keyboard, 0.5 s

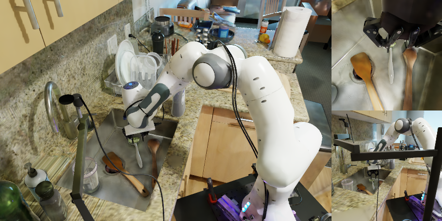R -146 880 840, 0 100 2, 96 -1 27, 45. Camera 961, 0 63 78, 100 0 0

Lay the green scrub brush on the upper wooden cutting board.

> a1 x1
